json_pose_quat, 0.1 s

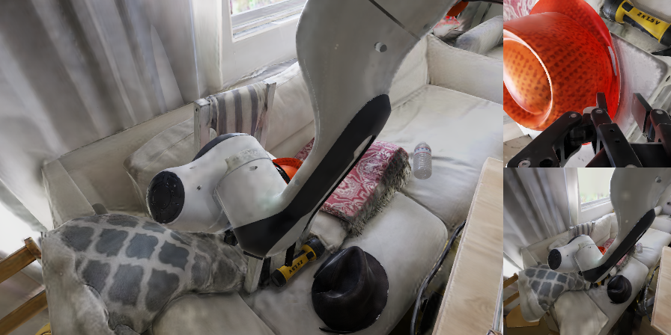R 550 229 292, 9 -59 -80, -17 79 -59, 32. Camera 263 537 842, 49 -54 -68, -78 -63 -6
{"arm": {"position": [0.550, 0.229, 0.292], "rotation": [0.018, -0.098, 0.945, -0.312], "gripper": 0.032}}

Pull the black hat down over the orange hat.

{"arm": {"position": [0.511, 0.227, 0.303], "rotation": [0.016, 0.051, 0.955, -0.293], "gripper": 0.050}}
